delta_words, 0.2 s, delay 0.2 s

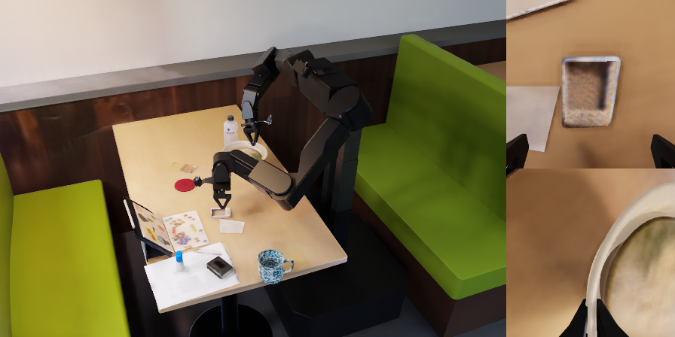R 3 1130 1853, 11 83 -55, -36 -48 -80, 6. L -119 1151 1473, 0 100 0, -8 0 100, 90. Camera 1225, 0 56 83, 100 0 0

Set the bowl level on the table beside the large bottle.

R right 4 down 4 away 2 tipright 1 close 6 L right 0 open 1
